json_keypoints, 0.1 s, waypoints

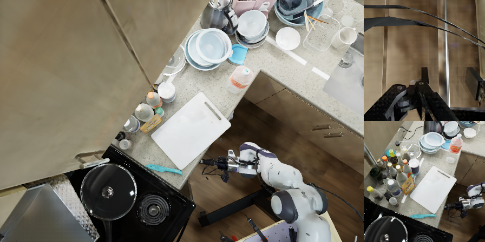R 571 143 -85, 51 86 -9, 9 5 99, 49. Camera 702 173 1436, 7 -3 -100, -44 -90 0
{"arm": {"points": [509.6, 39.8, -74.3, 567.5, 140.7, -119.6, 573.7, 144.4, -51.2]}}

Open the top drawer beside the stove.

{"arm": {"points": [509.2, 39.3, -74.4, 569.1, 141.2, -99.7, 571.8, 142.7, -71.0]}}
